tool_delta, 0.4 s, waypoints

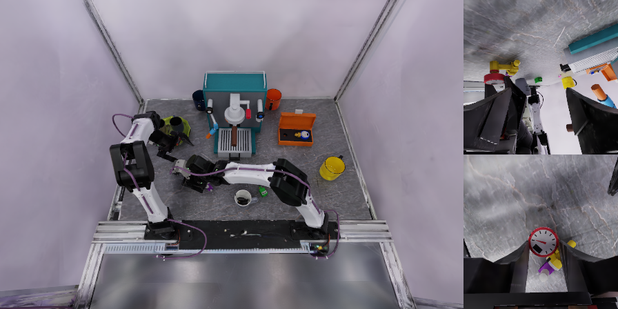R -175 893 367, -64 74 19, 22 -6 97, 45. L -218 842 489, 51 86 -1, 43 -25 87, 83. Camera 951, -1 87 50, 100 1 0

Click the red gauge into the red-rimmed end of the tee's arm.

R491500504500497500517 L500500500500500500501
